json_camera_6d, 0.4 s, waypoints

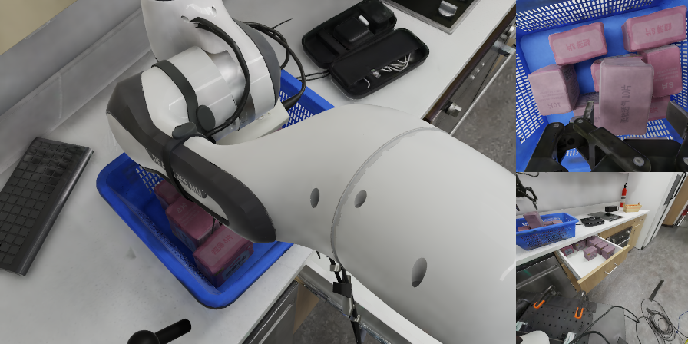R -68 -23 780, 5 50 87, -83 50 -24, 81. Camera 851, -4 -50 -87
{"arm": {"position": [-0.068, -0.023, 0.780], "rotation": [0.556, 0.708, -0.435, -0.830, 0.502, -0.243], "gripper": 0.081}}

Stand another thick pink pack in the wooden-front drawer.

{"arm": {"position": [-0.067, -0.003, 0.819], "rotation": [0.549, 0.709, -0.443, -0.835, 0.493, -0.244], "gripper": 0.081}}
